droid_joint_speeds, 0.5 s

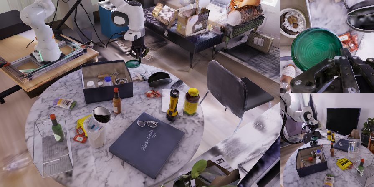R joints 22 29 -2 -99 0 135 60, 653 238 224, 9 2 -100, 64 77 7, 3. Camera 1427 -648 972, -50 57 -65, 75 66 0

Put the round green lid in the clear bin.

[-0.64, 0.16, 0.01, 0.39, 0.01, -0.07, 0.48, 1.00]
